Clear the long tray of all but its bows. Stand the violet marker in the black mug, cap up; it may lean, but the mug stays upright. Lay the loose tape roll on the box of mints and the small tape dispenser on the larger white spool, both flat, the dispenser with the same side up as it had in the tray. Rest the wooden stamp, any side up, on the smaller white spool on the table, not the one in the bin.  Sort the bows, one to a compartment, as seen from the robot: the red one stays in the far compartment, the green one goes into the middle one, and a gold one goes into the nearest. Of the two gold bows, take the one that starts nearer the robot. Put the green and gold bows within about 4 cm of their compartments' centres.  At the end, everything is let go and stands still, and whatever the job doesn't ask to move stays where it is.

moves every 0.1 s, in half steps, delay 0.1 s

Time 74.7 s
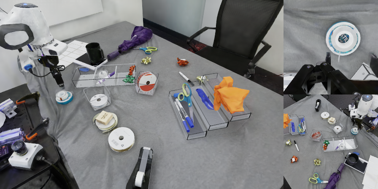C542 R396629418499600500447500585066e347472376

R669508638506466492500e609546592
R679520647506464494500e622560602
R677532646504462494500e626572605
R667540640504464496500e620578600
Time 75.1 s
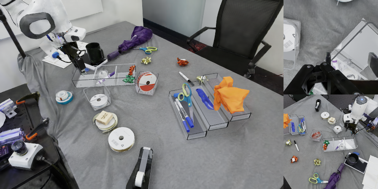C542 R419625437507600506435500576066e356475383

R650544625504466496500e611580590
R624544605504472498500e593574573
R589540575502478500500e572560555
R554536546502486504500e551544536
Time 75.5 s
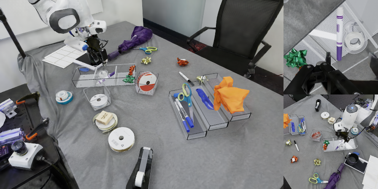C542 R439626454511599510424502565066e367483393

R529528523502492506500
R514524512502494506500
R508520506500496506500
R504518506500496506500
